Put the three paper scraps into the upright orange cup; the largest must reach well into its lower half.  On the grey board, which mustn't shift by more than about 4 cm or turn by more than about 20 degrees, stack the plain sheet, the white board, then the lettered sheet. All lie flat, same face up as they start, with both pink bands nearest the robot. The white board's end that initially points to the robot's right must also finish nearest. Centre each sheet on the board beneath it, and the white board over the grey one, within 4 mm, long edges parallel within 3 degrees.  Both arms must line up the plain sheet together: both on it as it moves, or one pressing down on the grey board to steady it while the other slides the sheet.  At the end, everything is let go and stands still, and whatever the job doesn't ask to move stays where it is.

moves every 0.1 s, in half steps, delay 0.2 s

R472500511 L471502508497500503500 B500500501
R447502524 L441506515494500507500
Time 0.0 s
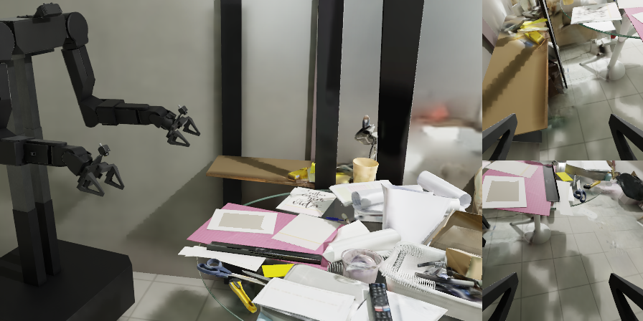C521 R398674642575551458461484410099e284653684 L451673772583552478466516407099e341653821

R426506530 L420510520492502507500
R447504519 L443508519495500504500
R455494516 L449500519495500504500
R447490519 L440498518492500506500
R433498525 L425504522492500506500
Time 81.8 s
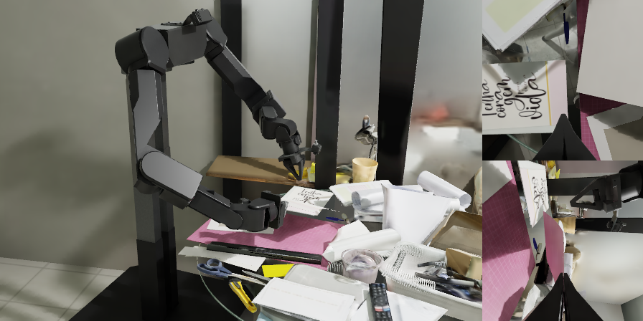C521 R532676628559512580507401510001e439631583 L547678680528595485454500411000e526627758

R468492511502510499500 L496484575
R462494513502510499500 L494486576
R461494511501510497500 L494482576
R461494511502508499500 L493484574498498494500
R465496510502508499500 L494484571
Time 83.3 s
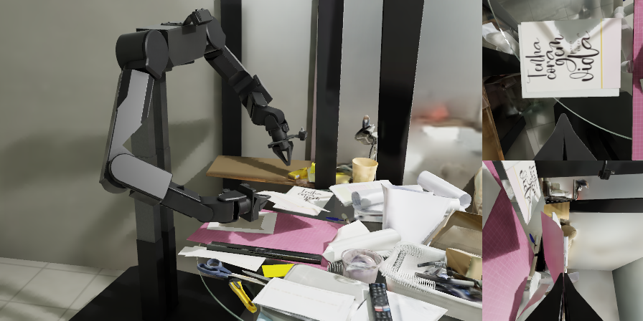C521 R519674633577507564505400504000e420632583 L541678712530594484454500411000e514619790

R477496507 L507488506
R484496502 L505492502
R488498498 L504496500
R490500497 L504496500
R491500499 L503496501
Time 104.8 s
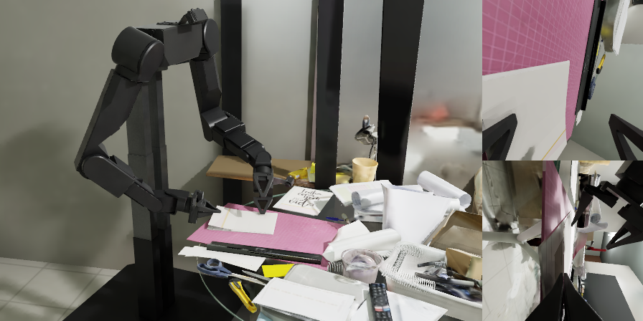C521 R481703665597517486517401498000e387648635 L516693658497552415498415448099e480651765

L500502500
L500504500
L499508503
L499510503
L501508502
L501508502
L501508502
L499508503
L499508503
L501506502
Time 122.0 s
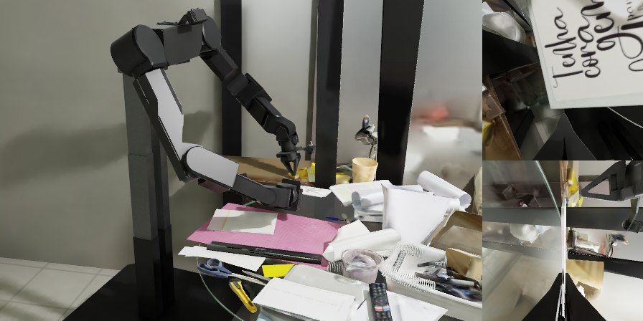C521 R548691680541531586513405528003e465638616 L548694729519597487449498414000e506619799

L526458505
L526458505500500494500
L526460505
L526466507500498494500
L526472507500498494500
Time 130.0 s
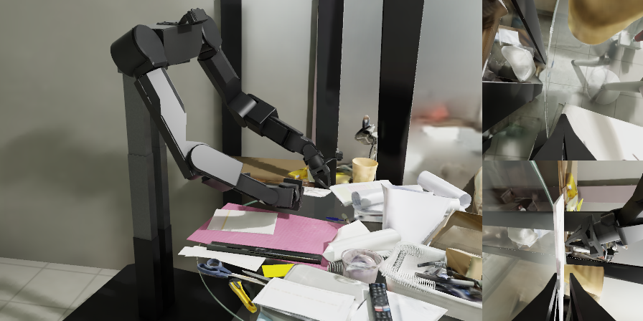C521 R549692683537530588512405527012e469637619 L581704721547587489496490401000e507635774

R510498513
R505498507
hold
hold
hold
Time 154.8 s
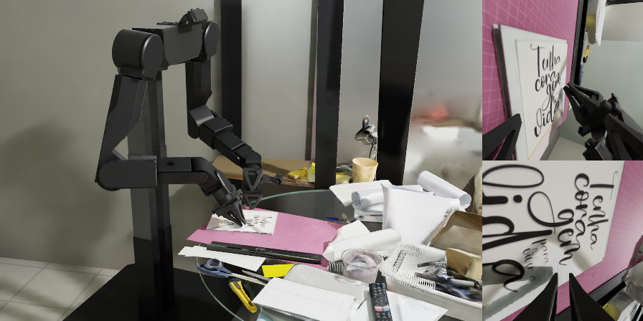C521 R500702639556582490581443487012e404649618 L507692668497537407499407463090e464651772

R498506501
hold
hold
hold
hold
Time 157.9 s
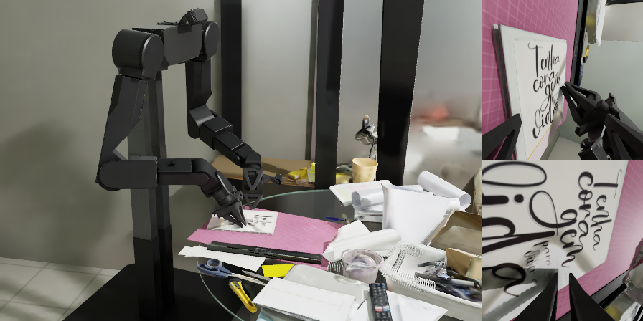C521 R501703640557582490580442487011e404649619 L507692668497537407499407463090e464651772

hold
R501500502
R503500503
R504500505
R503500507
R502502506
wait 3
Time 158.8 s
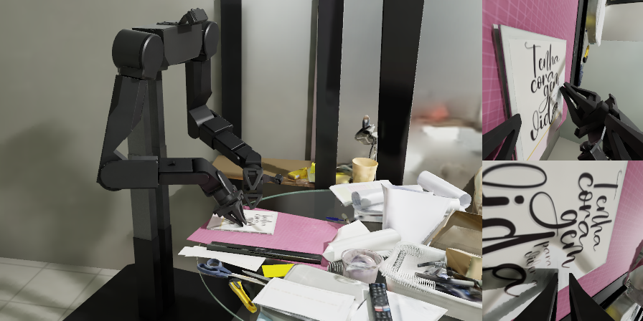C521 R501703641557582490581442487011e405650619 L507692668497537407499407463090e464651772

R503500501
R504500500
R507500501
R509500501
R506500500
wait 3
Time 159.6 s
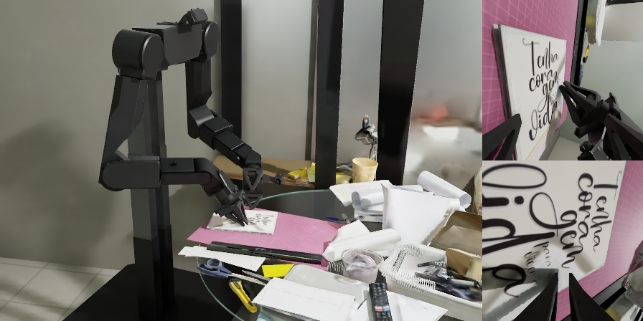C521 R502703642557582491581442487011e406650620 L507692668497537407499407463090e464651773

hold
R501498497 L501482508
R501498497 L504466516
R501496497 L507452523
R501494497 L511452528
R501488497 L511456532
R501484497 L509458533
R492456490 L510460530
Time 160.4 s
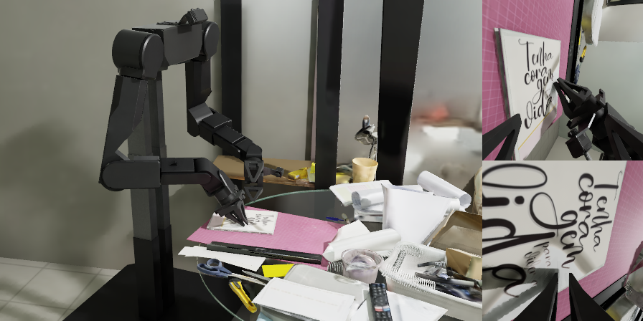C521 R502703642556582491581443487011e406650620 L508686672497538407500407462090e463650777

R483430485 L509462529
R492424480501502491500 L508470520
R474434474499502492500 L507472523
R458444472 L506472521
R453448474 L506472521
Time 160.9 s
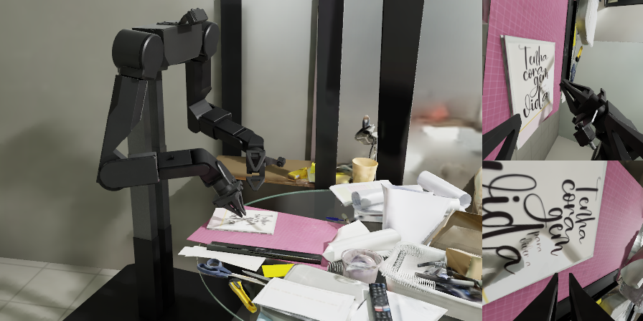C521 R499693641556582492581443487011e403649619 L510678679497537407500407463090e463647783

R475460480 L505482513
R482464483 L502482510
R479466485 L503484512
R475468480 L503484514
R478472483 L505486511
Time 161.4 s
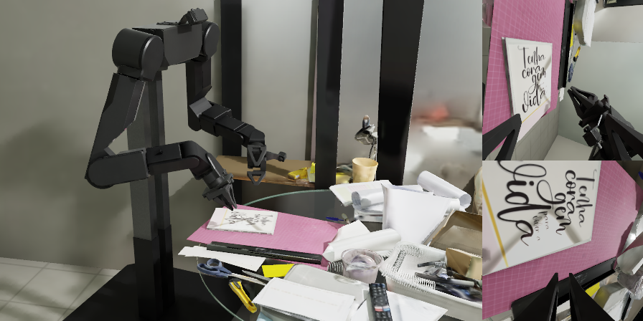C521 R492686639556582492581443487011e396647617 L511675683497537407500407463090e463645786

R483474485 L501486508
R484474487 L501488508
R485476484 L501488508
R485476484 L501490508
R486478486 L501488508
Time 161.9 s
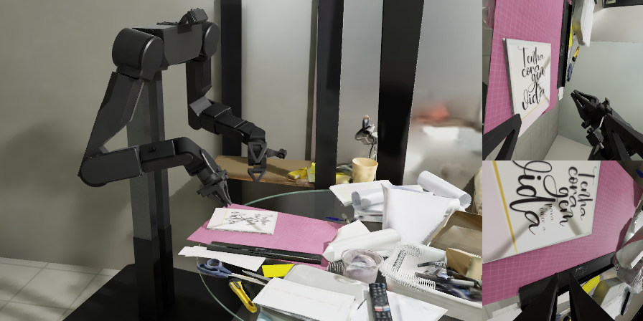C521 R488683637556582492581443487011e392645616 L512673684497537407499407463090e463644787

R487482490 L502490506
R494484490 L502492504
R496486491 L501494502
R496486491 L501494502
R496486491 L501494502
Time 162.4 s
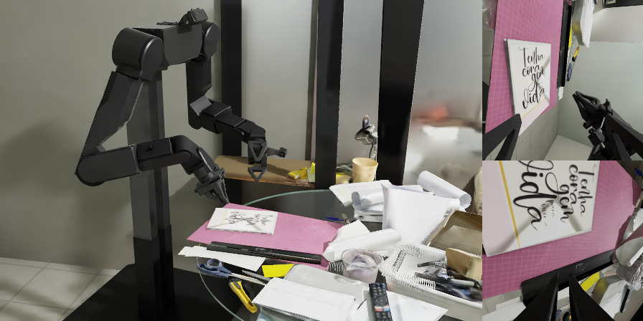C521 R487682637556582492581443487011e390644616 L512673685497537407499407463090e463644788

R496486491 L501494502
R497492493 L501496502
R498496496
hold
hold
hold
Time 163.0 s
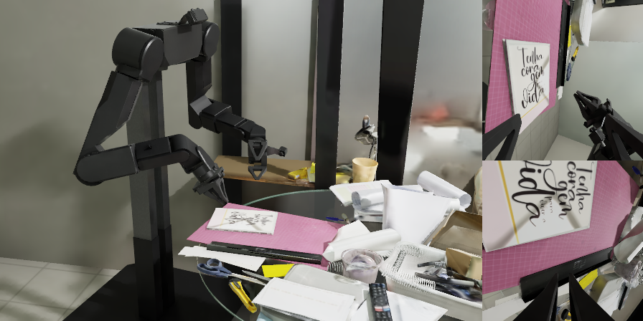C521 R486681635557582491581442487011e390644615 L512672685497537407499407463090e463644788

hold
L489512474
L481522447
L479520448
L476520434
L486524432
L488516438
L486514434
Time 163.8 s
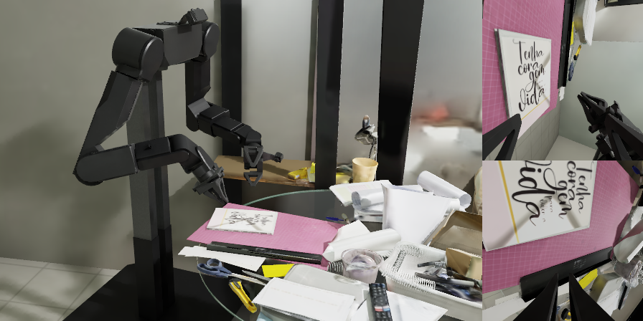C521 R486681635557582491581442487011e390644615 L507677677497539408499408461090e461647782

L487520432
L488516438
L485514437
L493520445
L489522440
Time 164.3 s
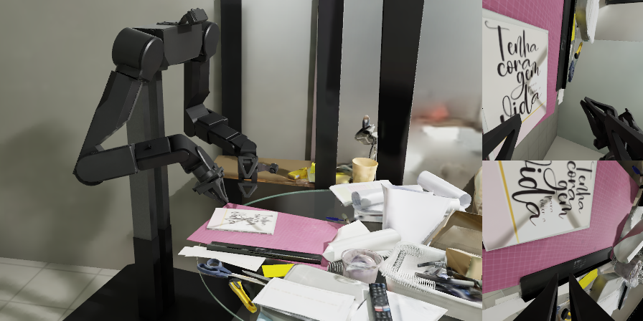C521 R486681635557582491581442487011e390644615 L503681666497538407500407462090e461651774

L492510454
L499512466
L505516470
L504518466
L502512467
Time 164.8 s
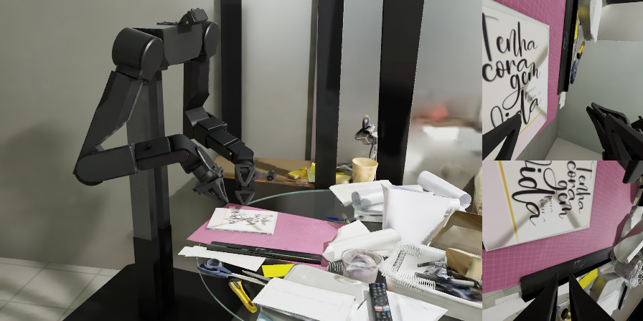C521 R486681635557582491581442487011e390644615 L501687660497538407500407462090e461653768

L501510470
L501508471
L501508471
L503506471
L504504472
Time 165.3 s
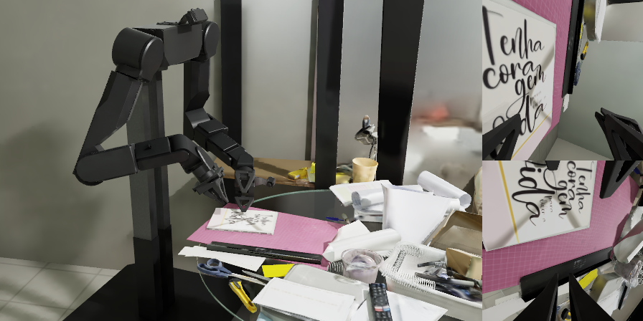C521 R486681635557582491581442487011e390644615 L500690657497538407501407462090e461653766

L504498477e501506476
L504494479
L504492479
L506496483
L505496485
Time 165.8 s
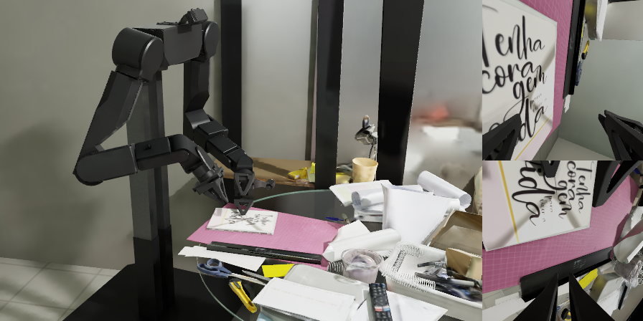C521 R486681635557582491581442487011e390644615 L500691656497538407500407462090e461654764

L506494487
L507494491
L504498494
hold
hold
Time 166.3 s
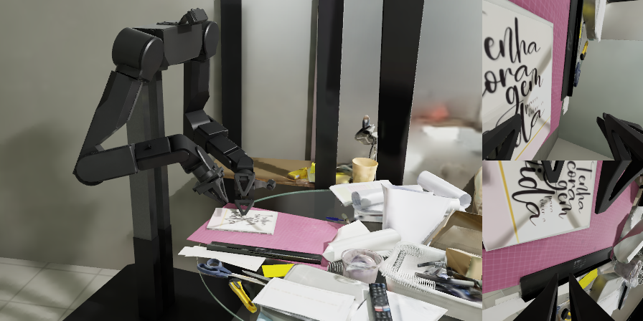C521 R486681635557582491581442487011e390644615 L500691654497537407499407463090e462654762

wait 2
L500504500
L500508500
L500510500
L500508500
L500504500
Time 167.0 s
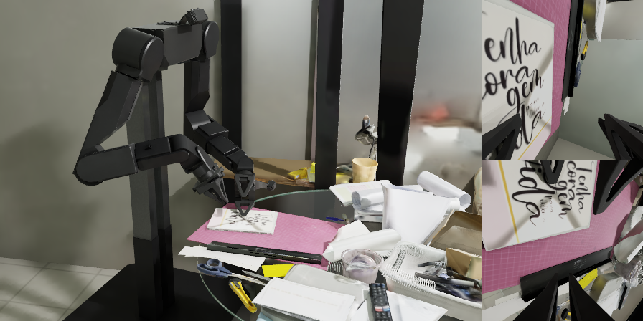C521 R486681635557582491581442487011e390644615 L500692654497537407499407463090e462654762

L500502500
hold
hold
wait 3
L500502500
hold
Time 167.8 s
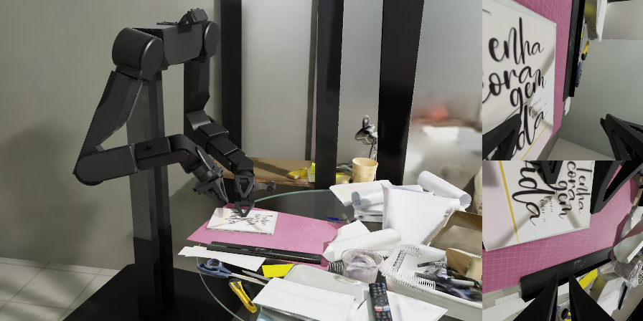C521 R486681635557582491581442487011e390644615 L500693654497537407499407463090e462654762

hold
hold
hold
L500502500
L502502499
L504502498
L504502500
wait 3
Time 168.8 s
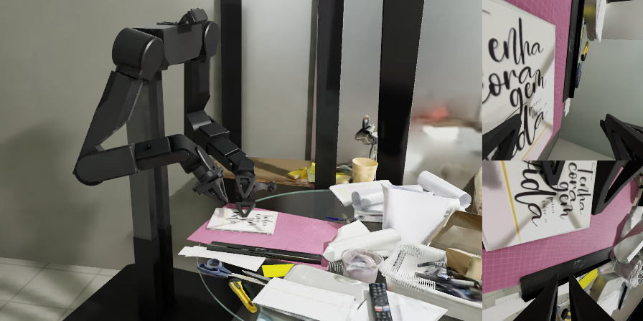C521 R486681635557582491581442487011e390644615 L501693653497537407499407463090e462654761

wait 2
L501500502
L502498504
L503496503
L503490503
L502484504
L505454522
L508426542
L516418560493500494500
